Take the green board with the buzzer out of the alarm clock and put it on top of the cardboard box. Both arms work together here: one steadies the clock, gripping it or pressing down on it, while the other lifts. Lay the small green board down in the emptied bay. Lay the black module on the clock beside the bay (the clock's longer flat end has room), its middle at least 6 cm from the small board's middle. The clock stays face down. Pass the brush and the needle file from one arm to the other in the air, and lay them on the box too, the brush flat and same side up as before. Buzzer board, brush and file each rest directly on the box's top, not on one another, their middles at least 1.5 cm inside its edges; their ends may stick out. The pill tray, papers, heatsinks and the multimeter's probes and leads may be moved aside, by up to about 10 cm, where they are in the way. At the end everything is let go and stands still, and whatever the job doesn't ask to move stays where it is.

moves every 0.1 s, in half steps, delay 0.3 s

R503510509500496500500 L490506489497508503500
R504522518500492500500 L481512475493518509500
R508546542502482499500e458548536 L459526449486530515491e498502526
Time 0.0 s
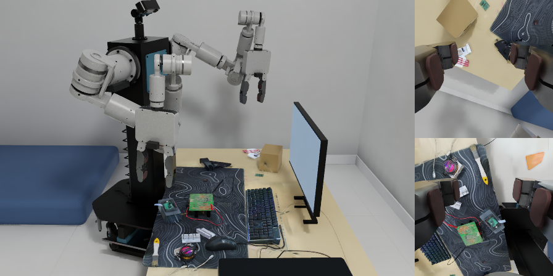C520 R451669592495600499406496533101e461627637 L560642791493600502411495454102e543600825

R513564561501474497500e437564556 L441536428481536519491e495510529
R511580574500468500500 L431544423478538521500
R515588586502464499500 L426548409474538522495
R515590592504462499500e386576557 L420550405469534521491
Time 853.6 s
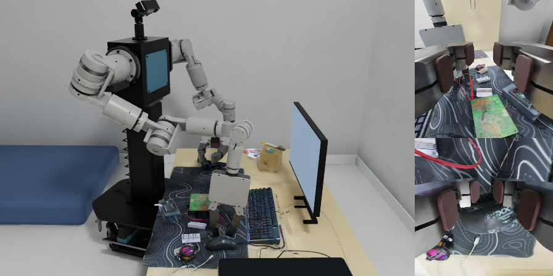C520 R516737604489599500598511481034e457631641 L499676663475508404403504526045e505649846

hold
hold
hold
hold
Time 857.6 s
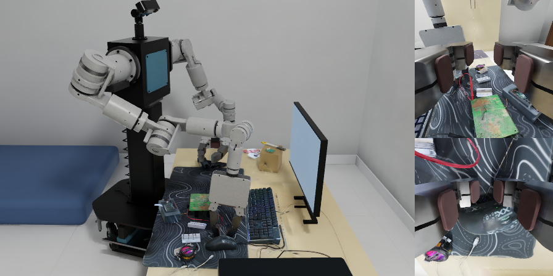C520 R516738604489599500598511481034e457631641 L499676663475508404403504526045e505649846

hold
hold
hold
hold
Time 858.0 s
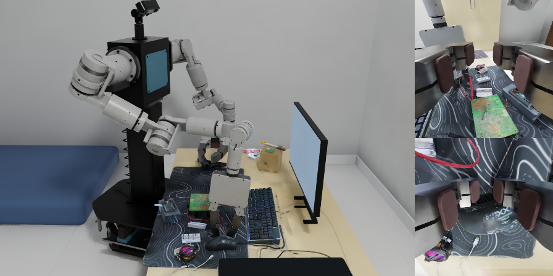C520 R516738604489599500598511481034e457631641 L499676663475508404403504526045e505649846

hold
hold
hold
hold
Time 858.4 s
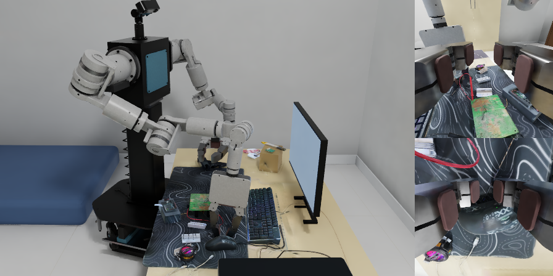C520 R516738604489599500598511481034e457631641 L499676663475508404403504526046e505649846

hold
hold
hold
hold
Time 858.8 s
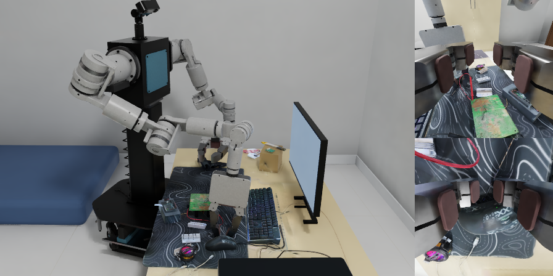C520 R516738604489599500598511481034e457631641 L499676663475508404403504526045e505649846

hold
hold
hold
hold
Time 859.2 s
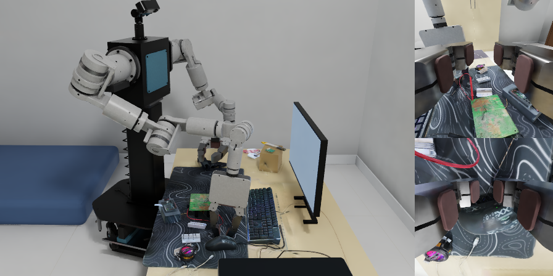C520 R516738604489599500598511481034e457631641 L499676663475508404403504526046e505649846

hold
hold
hold
hold
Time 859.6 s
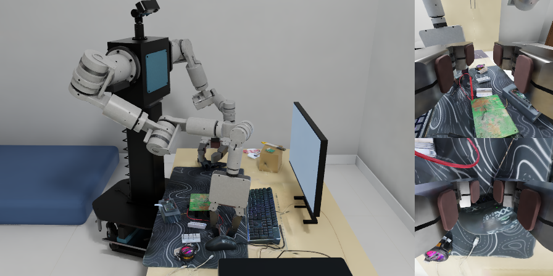C520 R516738604489599500598511481034e457631641 L499676663475508404403504526045e505649846

hold
hold
hold
hold
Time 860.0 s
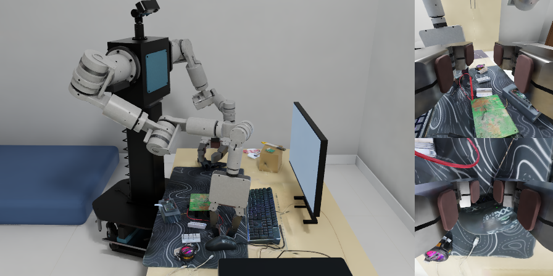C520 R516738604489599500598511481034e457631641 L499676663475508404403504526046e505649846

hold
hold
hold
hold
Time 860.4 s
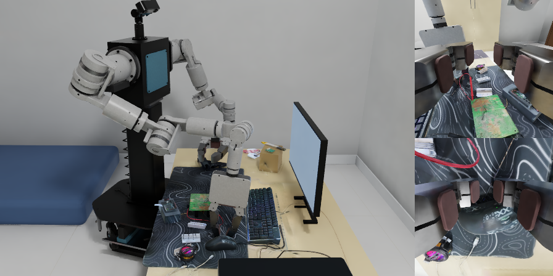C520 R516738604489599500598511481034e457631641 L499676663475508404403504526045e505649846

hold
hold
hold
hold
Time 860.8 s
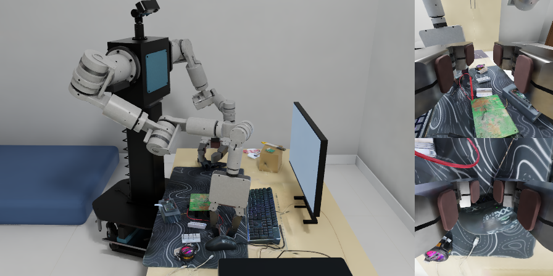C520 R516738604489599500598511481034e457631641 L499676663475508404403504526046e505649846

hold
hold
hold
hold
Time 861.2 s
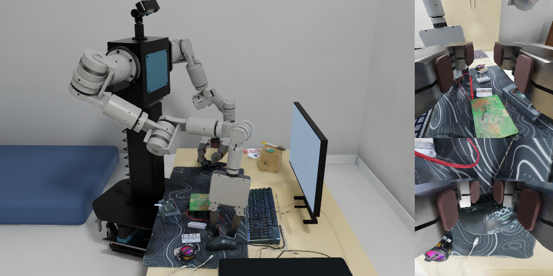C520 R516738604489599500598511481034e457631641 L499676663475508404403504526045e505649846

hold
hold
R500502500
hold
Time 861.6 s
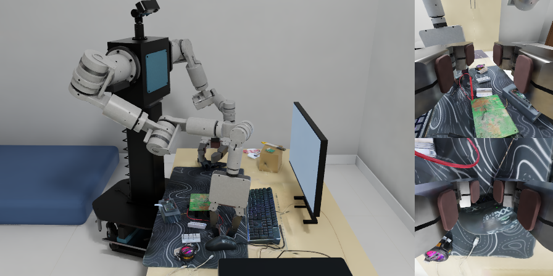C520 R516738604489599500598511481034e457631641 L499676663475508404403504526045e505649846

hold
hold
hold
hold
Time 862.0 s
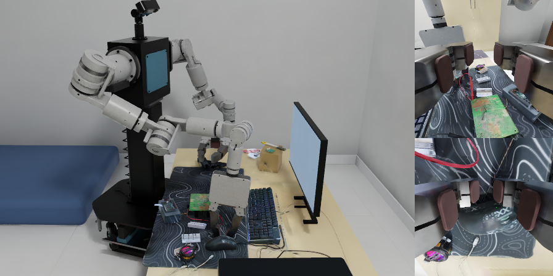C520 R516738604489599500598511481034e457631641 L499676663475508404403504526045e505649846

hold
hold
hold
hold
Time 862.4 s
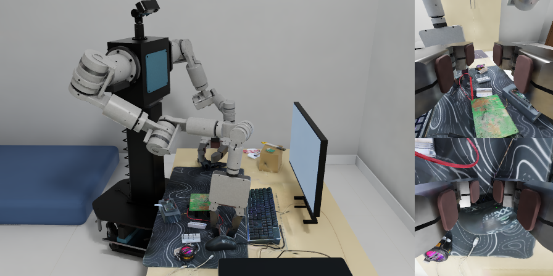C520 R516738604489599500598511481034e457631641 L499676663475508404403504526045e505649846

hold
hold
hold
hold
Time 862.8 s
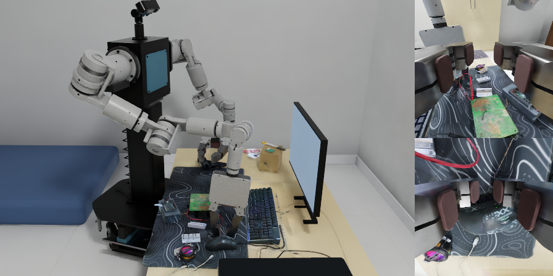C520 R516738604489599500598511481034e457631641 L499676663475508404403504526046e505649846

hold
hold
hold
hold
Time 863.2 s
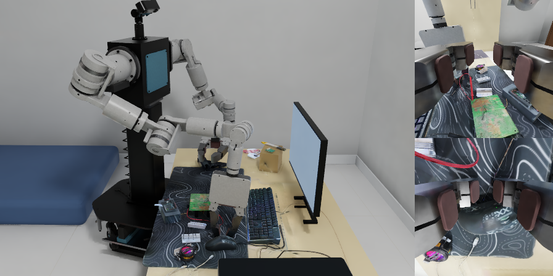C520 R516738604489599500598511481034e457631641 L499676663475508404403504526045e505649846

hold
hold
hold
hold
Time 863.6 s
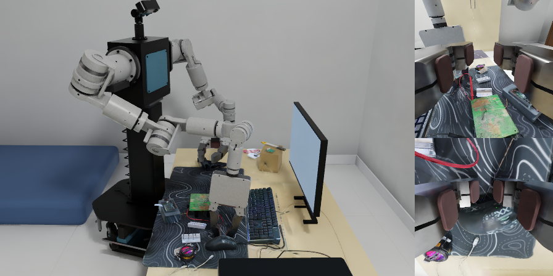C520 R516738604489599500598511481034e457631641 L499676663475508404403504526046e505649846

hold
hold
hold
hold
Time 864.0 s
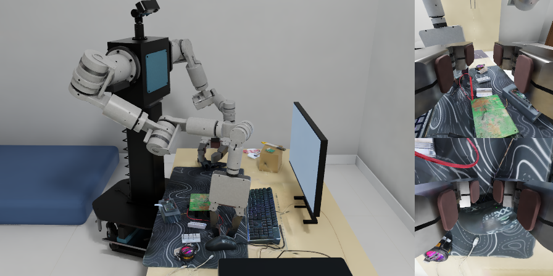C520 R516738604489599500598511481034e457631641 L499676663475508404403504526045e505649846

hold
hold
hold
hold
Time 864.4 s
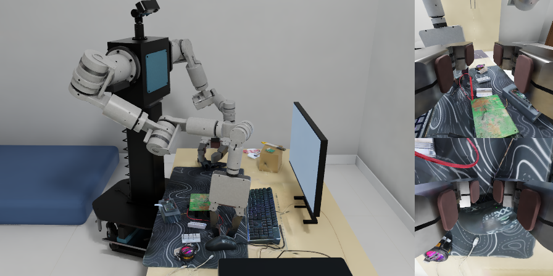C520 R516738604489599500598511481034e457631641 L499676663475508404403504526046e505649846

hold
hold
hold
hold
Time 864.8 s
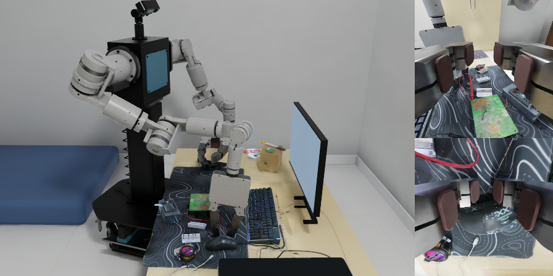C520 R516738604489599500598511481034e457631641 L499676663475508404403504526045e505649846

hold
hold
hold
hold
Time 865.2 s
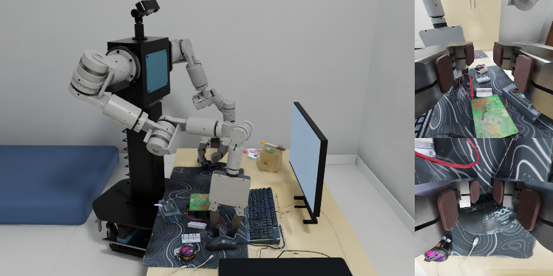C520 R516738604489599500598511481034e457631641 L499676663475508404403504526045e505649846

hold
hold
hold
hold
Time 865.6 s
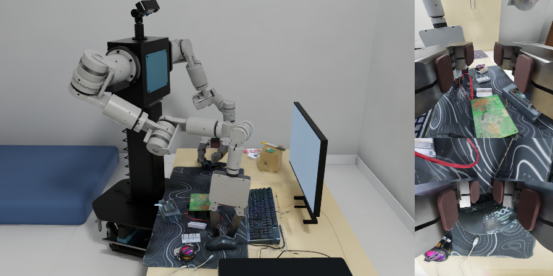C520 R516738604489599500598511481034e457631641 L499676663475508404403504526045e505649846

hold
hold
hold
hold
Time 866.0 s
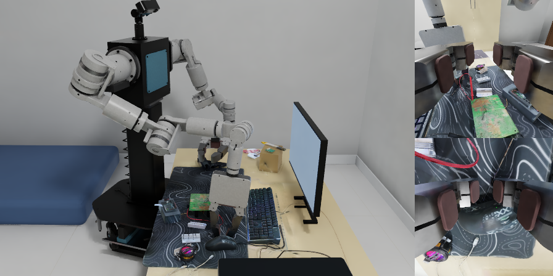C520 R516738604489599500598511481034e457631641 L499676663475508404403504526045e505649846

hold
hold
hold
hold
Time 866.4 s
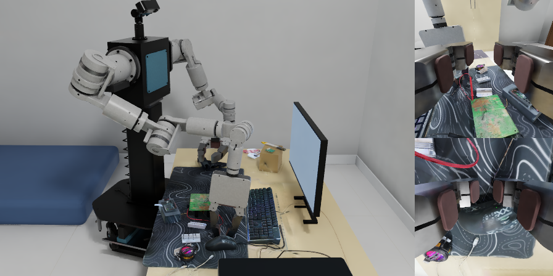C520 R516738604489599500598511481034e457631641 L499676663475508404403504526046e505649846

hold
hold
hold
hold
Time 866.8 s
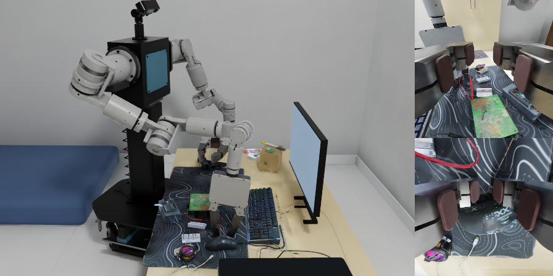C520 R516738604489599500598511481034e457631641 L499676663475508404403504526045e505649846

hold
hold
hold
hold
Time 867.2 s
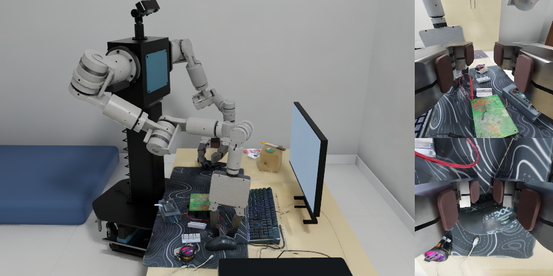C520 R516738604489599500598511481034e457631641 L499676663475508404403504526046e505649846

hold
hold
R496500501
R492500503
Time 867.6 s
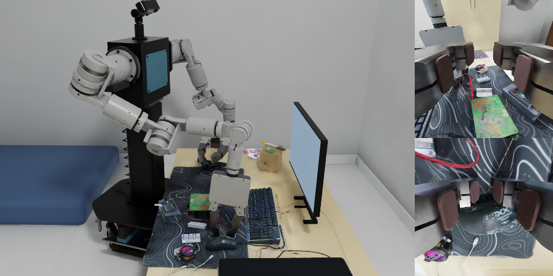C520 R516738604489599500598511481034e457631641 L499676663475508404403504526045e505649846

R489500504
R487500505500502500500
R483502506501504502500
R500500500500500500500
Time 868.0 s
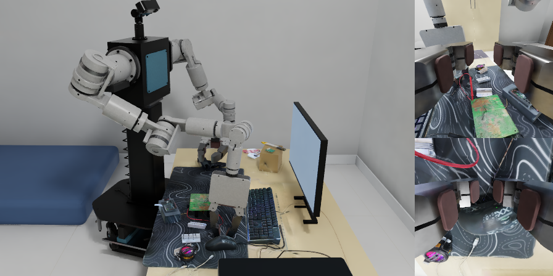C520 R516738604490599500598510481034e457631641 L499676663475508404403504526046e505649846

R500500500500500500500
R496500501
hold
hold
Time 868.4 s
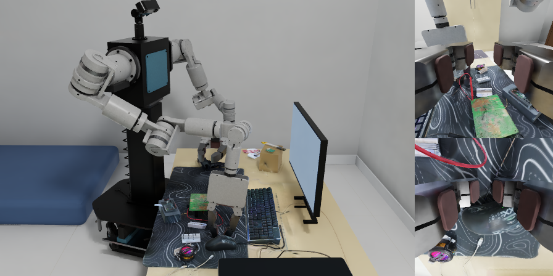C520 R514738604489599500597511480034e456632642 L499676663475508404403504526045e505649846

hold
hold
hold
hold
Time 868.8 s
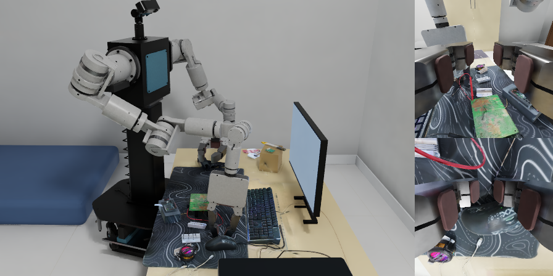C520 R514738604489599500597511480034e456632642 L499676663475508404403504526046e505649846

hold
hold
hold
hold
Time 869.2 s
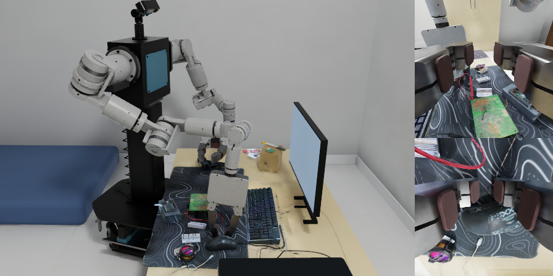C520 R514738604489599500597511480034e456632642 L499676663475508404403504526045e505649846

hold
hold
hold
hold
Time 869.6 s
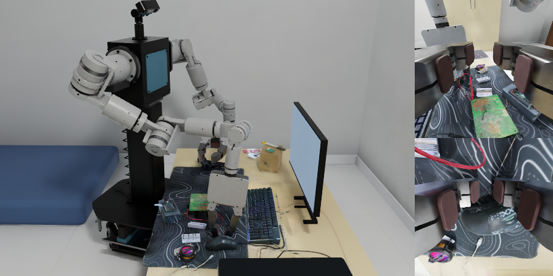C520 R514738604489599500597511480034e456632642 L499676663475508404403504526045e505649846

hold
hold
hold
hold
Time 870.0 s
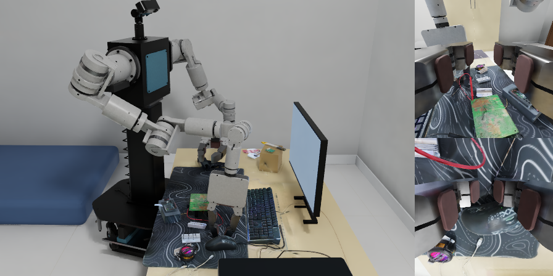C520 R514738604489599500597511480034e456632642 L499676663475508404403504526045e505649846

hold
hold
hold
hold
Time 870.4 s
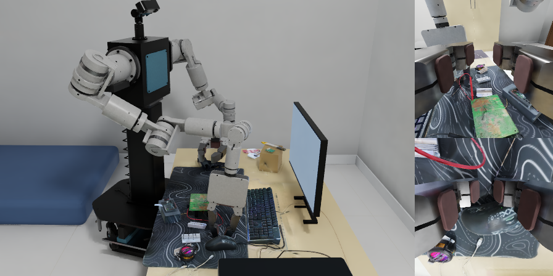C520 R514738604489599500597511480034e456632642 L499676663475508404403504526045e505649846

hold
hold
hold
hold
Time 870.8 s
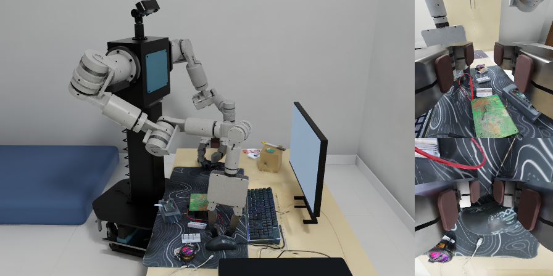C520 R514738604489599500597511480034e456632642 L499676663475508404403504526046e505649846

hold
hold
hold
hold
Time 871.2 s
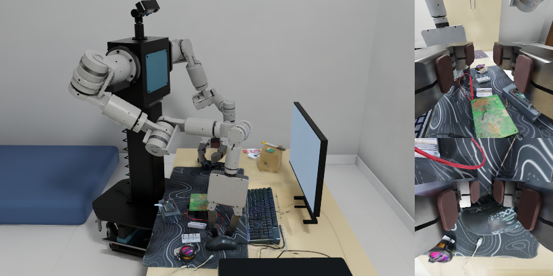C520 R514738604489599500597511480034e456632642 L499676663475508404403504526045e505649846

hold
hold
hold
hold
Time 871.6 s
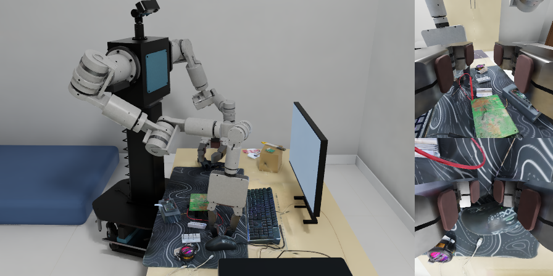C520 R514738604489599500597511480034e456632642 L499676663475508404403504526046e505649846

hold
hold
hold
hold
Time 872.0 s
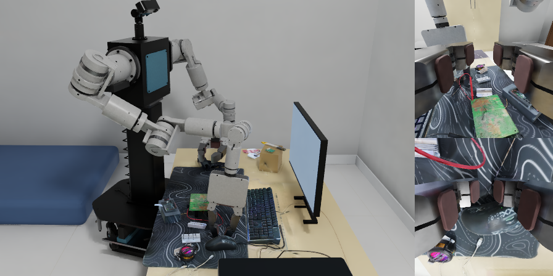C520 R514738604489599500597511480034e456632642 L499676663475508404403504526045e505649846

hold
hold
hold
hold
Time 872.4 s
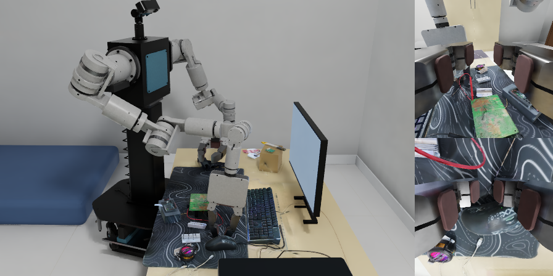C520 R514738604489599500597511480034e456632642 L499676663475508404403504526046e505649846

hold
hold
hold
hold
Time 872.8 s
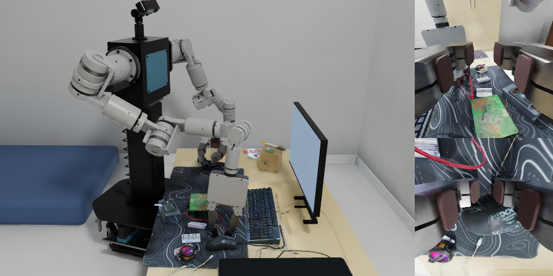C520 R514738604489599500597511480034e456632642 L499676663475508404403504526045e505649846

hold
hold
hold
hold
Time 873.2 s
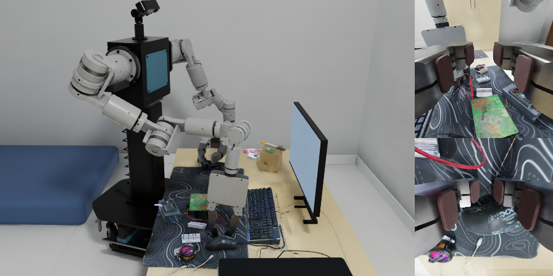C520 R514738604489599500597511480034e456632642 L499676663475508404403504526046e505649846

hold
hold
hold
hold
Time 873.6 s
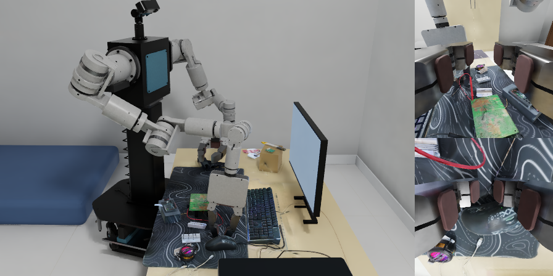C520 R514738604489599500597511480034e456632642 L499676663475508404403504526045e505649846

hold
hold
hold
hold
